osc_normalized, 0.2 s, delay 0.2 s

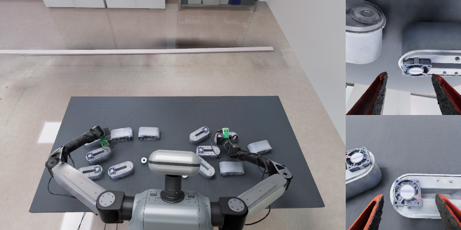R 534 -322 99, 77 11 -63, 15 -99 0, 57. L 508 500 100, 44 24 -87, -49 87 -1, 57. Camera -129 7 1303, 57 1 -82, 5 -100 2

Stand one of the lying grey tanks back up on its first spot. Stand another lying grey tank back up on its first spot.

[-0.033, -0.059, 0.001, -0.005, 0.016, 0.020, -0.16, -0.008, -0.044, 0.001, -0.002, -0.011, -0.032, -0.17]
